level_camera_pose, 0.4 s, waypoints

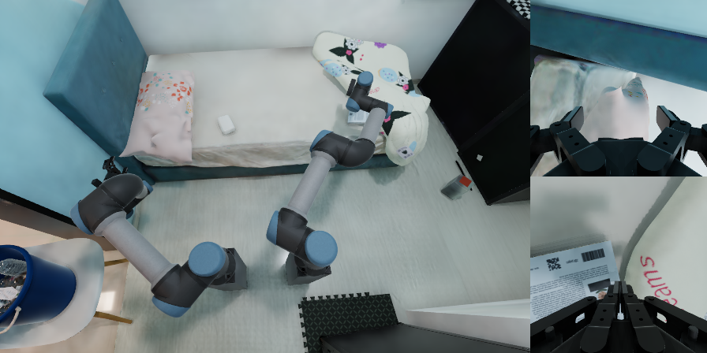R 574 1113 1110, 28 88 39, 32 -47 82, 1. L -819 1134 676, -14 26 96, -29 -93 21, 85. Camera 1231, -1 89 46, 100 1 0
R644778528528588539532453582001 L295783419486526596471407521085

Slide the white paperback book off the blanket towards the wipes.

R676777510537585537519454587000
